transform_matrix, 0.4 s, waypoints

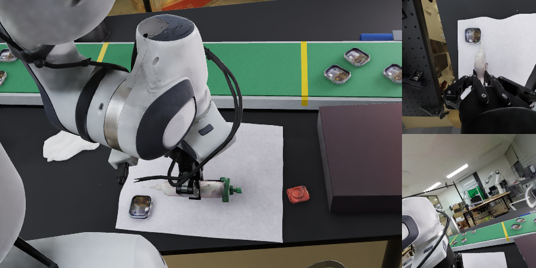R 338 -76 48, -2 1 -100, 100 -4 -2, 26. Camera -123 -204 748, 63 14 -76, 9 -99 -11
matrix: 0.036 0.999 -0.021 0.338 0.999 -0.036 0.007 -0.076 0.006 -0.021 -1.000 0.048; gripper: 0.026

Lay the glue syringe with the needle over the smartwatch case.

matrix: 0.030 1.000 -0.005 0.323 1.000 -0.030 0.001 -0.076 0.000 -0.005 -1.000 0.035; gripper: 0.000
